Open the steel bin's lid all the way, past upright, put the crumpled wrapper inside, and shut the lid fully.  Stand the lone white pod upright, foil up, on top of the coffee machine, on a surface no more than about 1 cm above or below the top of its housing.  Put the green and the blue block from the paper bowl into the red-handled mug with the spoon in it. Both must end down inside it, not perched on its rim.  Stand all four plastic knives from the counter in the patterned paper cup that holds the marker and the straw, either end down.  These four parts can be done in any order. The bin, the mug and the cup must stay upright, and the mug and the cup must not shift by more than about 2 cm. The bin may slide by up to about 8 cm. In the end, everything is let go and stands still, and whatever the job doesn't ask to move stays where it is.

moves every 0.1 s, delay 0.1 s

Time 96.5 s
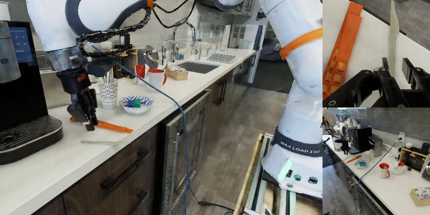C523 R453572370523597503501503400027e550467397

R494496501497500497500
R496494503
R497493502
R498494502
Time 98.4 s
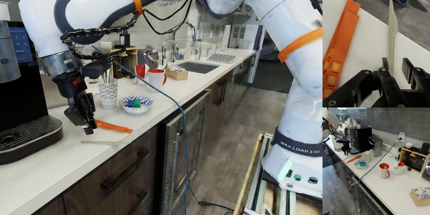C523 R454576371528596499501499400027e546472398

R501527500
R499522501501499503500
R497516501502499503500
R497513501502499504500
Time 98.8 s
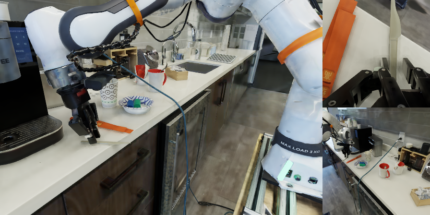C523 R455582370529596498501498400027e545474399

R496509501502499504500
R496507501502500504500
R497506502502500504500
R497506502502500504500
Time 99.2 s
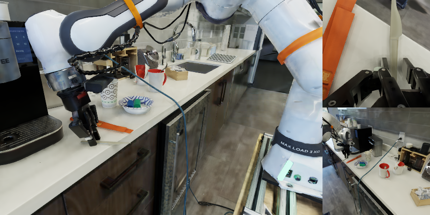C523 R455583370529596498501498400027e544474399

R497506502502500504473
R497506502502500504473
R498506501502500503476
R500506500502500502486
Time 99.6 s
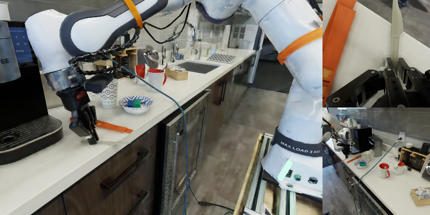C523 R454583371528596499502498400012e544474399

R501506500502500502490
R501505500501500502490
R501505500501500501490
R501505500
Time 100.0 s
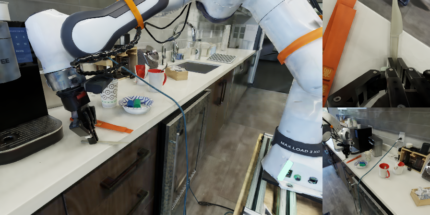C523 R454583371527596500502499400010e544474399

R501505500
R501505500
R501505500
R501505500
R501505500
R501505500
R501505500
R501505500
R501505500
R501505500
R501505500
R501505500
R501505500
R501505500
R501505500
R501505500
R501501500
R501496500
R501484500
R501471500
R501454507502502504490
R501440513503504506490
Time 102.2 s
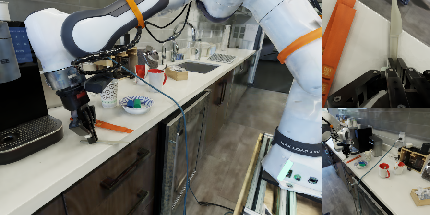C523 R453581371526597500502500400010e546472399

R502430528505508512490
R504427539507511517490
R506427549510514522490
R510428556512516525490
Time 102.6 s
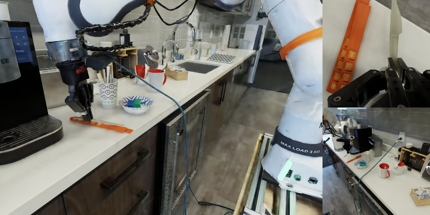C523 R448565378512599503495504400010e554463398

R513429557513517527490
R515429556514518528490
R516429556515518528490
R516429556516519528490
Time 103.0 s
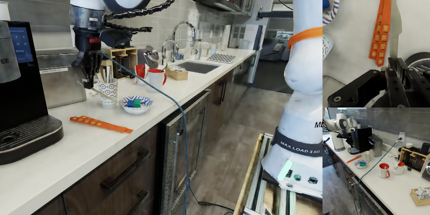C523 R445542398479597515475510404010e574447388

R515431557516519528490
R513433559515520529490
R511440563514520529490
R509446568514520529490
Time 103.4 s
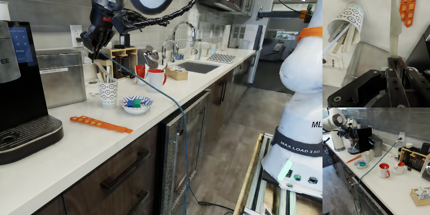C523 R445522415455583534455512411010e586441375

R507464569514518527490
R506481552510514520490
R503493544507512517490
R500496534505509514490
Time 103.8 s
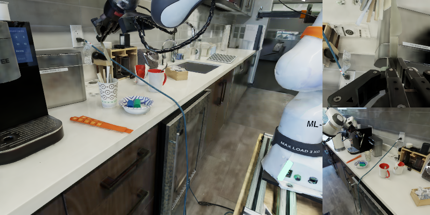C523 R447514433443565551440509421010e588440371

R496499533506509514490e493502525
R493498530505508513490e494502530
R489500535505509516490
R487497534504508514490
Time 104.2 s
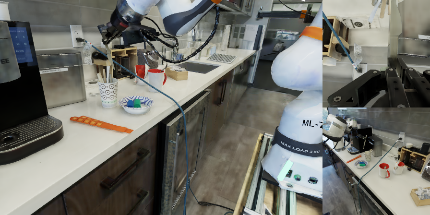C523 R448517440440556557435507425010e587441374

R486497532503507513490
R485497528503507512490
R486493520503505510490
R486490512502504507490
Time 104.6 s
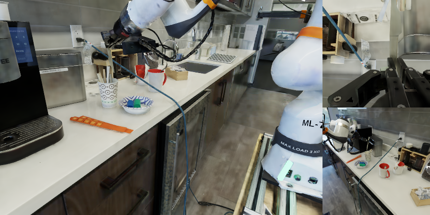C523 R448521447438549562430502429010e586441383

R487485507502503505490
R488482506503503505490
R489482506503502504490
R490483506503502504490
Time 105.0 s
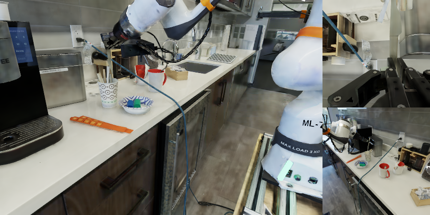C523 R447521449438547563429500430010e585442386

R492487505502502503490
R494492504
R497497503
hold
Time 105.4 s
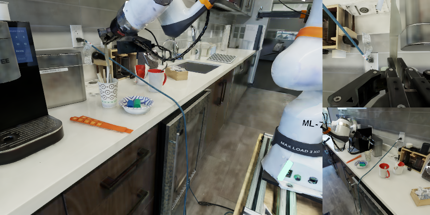C523 R445517450438544565428500431010e585442386

R501502501
R501502500
hold
hold
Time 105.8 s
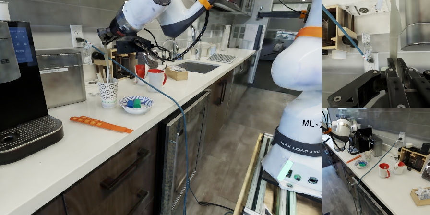C523 R444518450438544565428499431010e585442387

hold
R502503500
R503507499
R504517498
R506527496
R508538494
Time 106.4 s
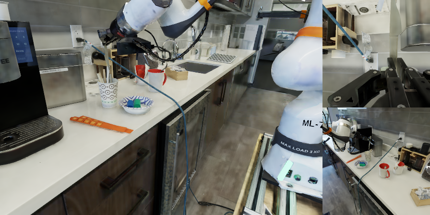C523 R445520450437543565428500430010e585443388

R509545492
R509549490
R508550490
R508548490
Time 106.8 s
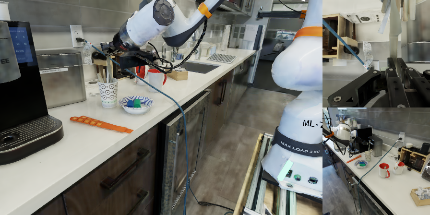C523 R447532448438543565428501431010e583444393

R507546490
R506539492
R506534493
R505525495
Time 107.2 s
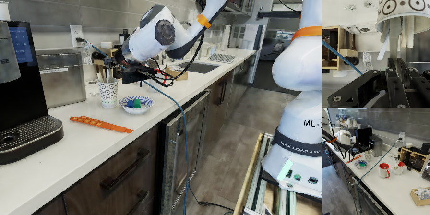C523 R449543446438543565428500431010e582447399

R504518496
R504511497
R504507497
R504505498500500499517
